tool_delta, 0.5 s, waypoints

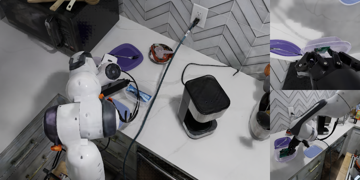R -193 1211 885, -29 80 53, -87 1 -49, 57. Camera 1237, 0 84 55, 100 0 0

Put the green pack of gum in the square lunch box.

R502501499500500500511
